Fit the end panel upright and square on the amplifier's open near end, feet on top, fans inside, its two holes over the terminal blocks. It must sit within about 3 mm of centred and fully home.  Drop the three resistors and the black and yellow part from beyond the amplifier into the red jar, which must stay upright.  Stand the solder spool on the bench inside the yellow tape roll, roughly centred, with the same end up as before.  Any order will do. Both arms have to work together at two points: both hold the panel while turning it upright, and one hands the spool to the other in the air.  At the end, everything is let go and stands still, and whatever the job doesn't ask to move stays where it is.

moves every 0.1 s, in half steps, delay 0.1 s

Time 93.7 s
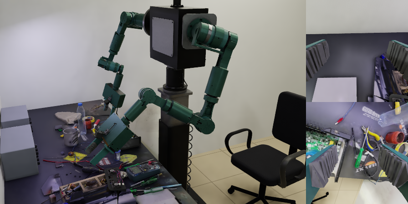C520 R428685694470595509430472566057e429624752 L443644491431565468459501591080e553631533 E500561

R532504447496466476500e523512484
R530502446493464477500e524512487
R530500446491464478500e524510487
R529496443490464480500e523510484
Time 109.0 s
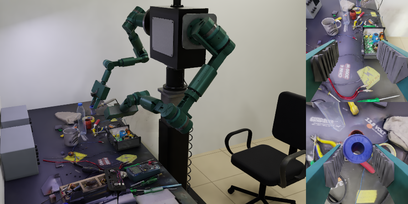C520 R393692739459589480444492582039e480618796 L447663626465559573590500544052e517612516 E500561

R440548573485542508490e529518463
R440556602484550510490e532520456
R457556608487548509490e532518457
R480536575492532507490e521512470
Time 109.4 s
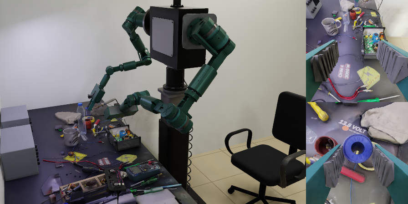C520 R383700753449585485467497594039e485620790 L447663626465559573590500544052e517612516 E500561

R494514531496514505490e511504487
R500502504
hold
hold
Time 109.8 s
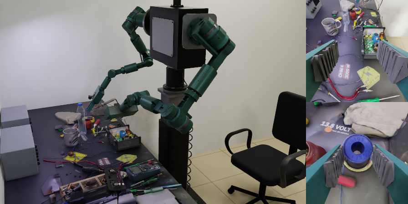C520 R380705763444582489481500598039e488622786 L447663626465559573590500544052e517612516 E500561

hold
R499520502e495506491
R499560502e486514478
R499566502e484514477
R501532498e493508488
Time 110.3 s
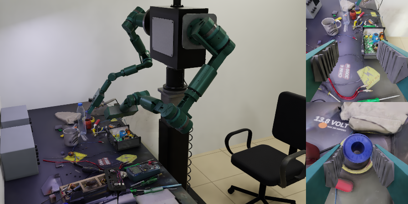C520 R380713764444582489481500598039e487623784 L447663626465559573590500544052e517612516 E500561

R500506500
hold
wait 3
R500502500
R500504500
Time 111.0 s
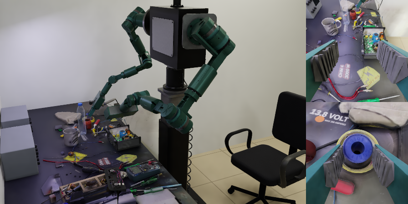C520 R381716764444582489482501598039e486624783 L447663626465559573590500544052e517612516 E500561

R500504500
R500506500
R500508500
R500506500
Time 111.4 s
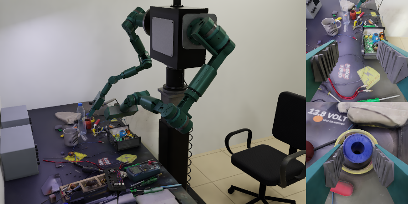C520 R380717764444582489482500598039e486624783 L447663626465559573590500544052e517612516 E500561

R500500500
hold
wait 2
R500500500500500500516
R500500500500500500516
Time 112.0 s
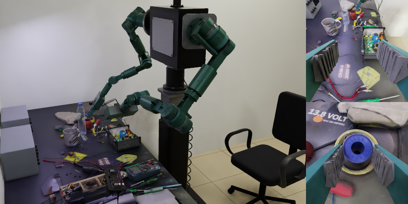C520 R380717764444582489482501598040e486624783 L447663626465559573590500544052e517612516 E500561

R500500500500500500513
hold
hold
hold
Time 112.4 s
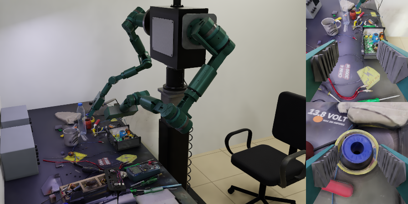C520 R380717764444582489482501598054e486624783 L447663626465559573590500544052e517612516 E500561

hold
R501478498
R501456498
R519434487505490504494
R543422476509482509494
R558426468511478510488
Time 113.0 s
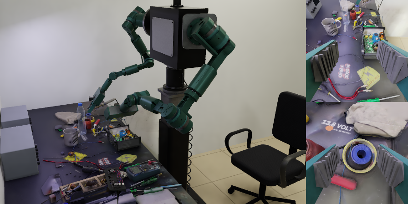C520 R382705761442580488477498597051e491622784 L447663626465559573590500544052e517612516 E500561

R567432463512474512490
R570430460514472513487
R571430459514472513490
R555444469511480510491
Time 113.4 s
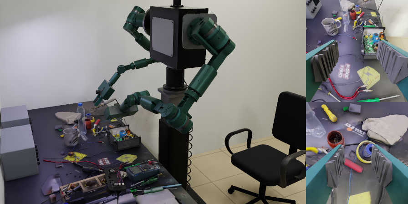C520 R396690753437576483459486590035e506613788 L447663626465559573590500544052e517612516 E500561

R544462479506486505494
R520480490503492504500
R507496499e510498494
Re505504489
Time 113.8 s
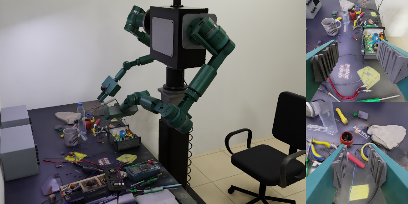C520 R403683749436574480451480585029e514607790 L447663626465559573590500544052e517612516 E500561

hold
hold
hold
L499504497e500498500
L495518491497494492500e496500505
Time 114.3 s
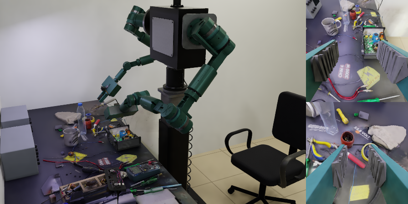C520 R403683749436574480451481585029e515607788 L447663626465559573590500544052e517612516 E500561

L488534483493486481500e489500513
L483548474490482475500e484500519
L482558465486476469500e482500524
L480564455484468464500e478498527
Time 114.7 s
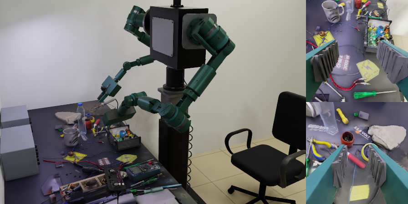C520 R403683749436574480451481585029e515607788 L445671622466566567585491552052e515612518 E500561

L480566448482462463500e476498531
L484568441480456459500e475496534
L489562435480452459500e474496536
L494556430477450460500e474494536
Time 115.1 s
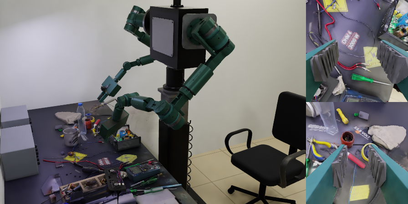C520 R403683749436574480451481585029e515607788 L442686611472583547561477576052e510611525 E500561

L501548429475448464500e475494539
L507538430476446466500e477494538
L511530432476448471500e478492536
L515520436477450474500e480492533
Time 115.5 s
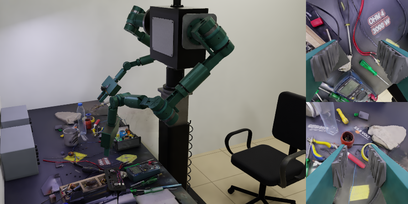C520 R403683749436574480451481585029e515607788 L442697593485597519514483598052e505610533 E500561

L516510443477454478500e483492532
L516504452480460482500e484492528
L515500465485468486500e487492523
L511498472486476491500e492494516
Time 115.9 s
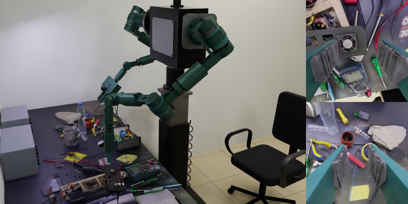C520 R403683749436574480451481585029e515607788 L445700581498600501479499598052e501608540 E500561

L507498486491488496500e495498511
L502500496e498498504
hold
hold
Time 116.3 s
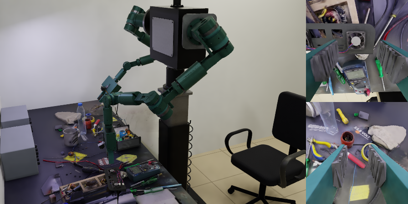C520 R403683749436574480451481585029e515607788 L447700578501600495471505596052e500608542 E500561

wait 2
L501516498e502502505
L502550496e507510523
L503572493e511514536
L505556494e510512529
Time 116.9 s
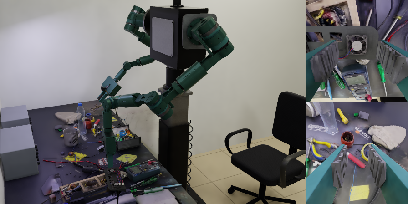C520 R403683749436574480451481585029e515607788 L446704577500600495471505596052e500608544 E500561

L504524497e504506515
L500504500
hold
hold
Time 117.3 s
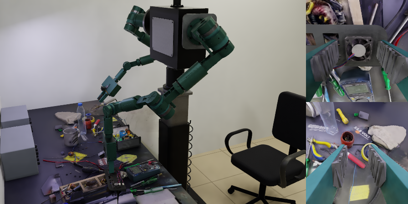C520 R403683749436574480451481585029e515607788 L447711577501600495471505596052e502610547 E500561

hold
L502504501
L502508501
L501508503
L501508503
L501508503
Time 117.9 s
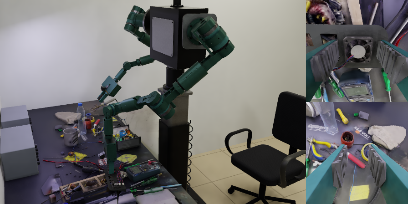C520 R403683749436574480451481585029e515607788 L447713577501600495471505596052e502610548 E500561

L502508501
L502504501
hold
hold
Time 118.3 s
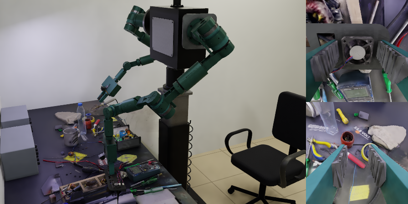C520 R403683749436574480451481585029e515607788 L447714577501600495471505596052e502611549 E500561

hold
L500500500497500501460
L500500500497500501460
L500500500500500500460
L500500500500500500462
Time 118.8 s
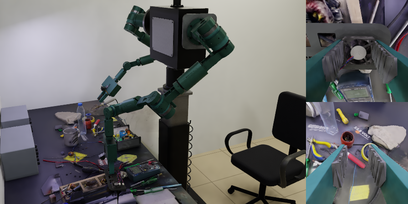C520 R403683749436574480451481585029e515607788 L447714577501600494471505596038e502611550 E500561

L500500500500500500462
L500498500500500500462
L501476503
L502454505
L505426509
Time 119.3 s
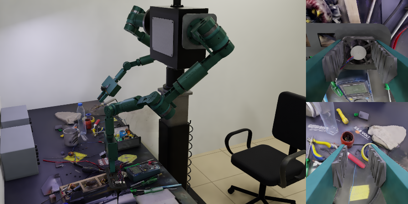C520 R403683749436574480451481585029e515607788 L448711579501600495471505596038e502610548 E500561

L505404509500498500490
L506420516499484502490
L508440520501474503490
L513454524502470501490
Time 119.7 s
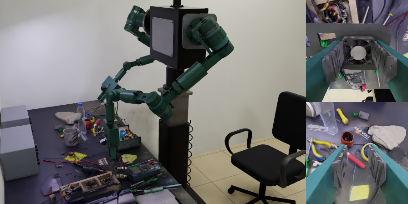C520 R403683749436574480451481585029e515607788 L449694582501600495463505593038e501608541 E500561

L513460524502464501490
L512462526502464501490
L513462528502466501490
L513460528502464501490
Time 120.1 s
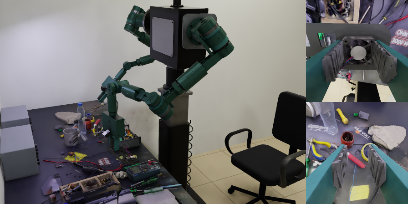C520 R403683749436574480451481585029e515607788 L452686586501600496440504580038e501609542 E500561

L514464527502464501490
L514462527502466501490
L513462528502466501490
L511462528502464501490
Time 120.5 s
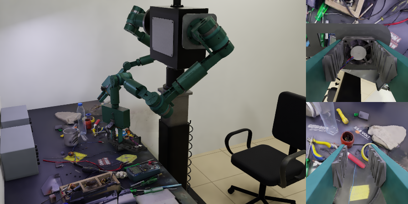C520 R403683749436574480451481585029e515607788 L454678592501600498420502560038e502610545 E500561

L512462526502464501490
L513460528501464503490
L513462528502466501490
L510472520502474501490
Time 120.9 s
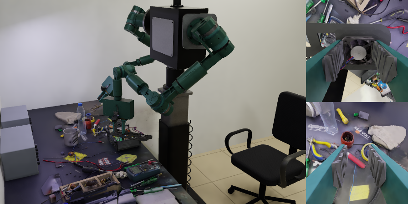C520 R403683749436574480451481585029e515607788 L457670598500600499407501536038e502611549 E500561

L508478515502480501490
L505488509502490501490e495494497
L501496503e493492492
hold
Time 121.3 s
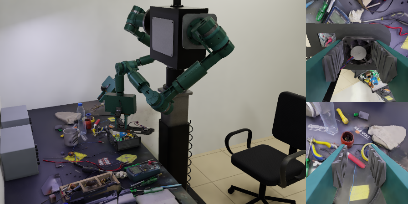C520 R403683749436574480451481585029e515607788 L459666601500600500403500524038e502611552 E500561

hold
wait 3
R503502490502494501500e496500503
R510506465509480504500e490496515
R523510429516462512500e482492529
